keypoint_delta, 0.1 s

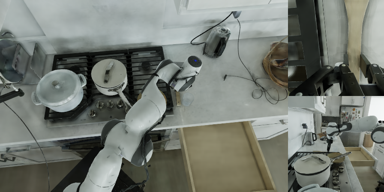R 213 1027 577, -7 99 13, 100 7 1, 23. Camera 1050, 0 89 46, 100 0 0

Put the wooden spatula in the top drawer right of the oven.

R497441489523502504477499500
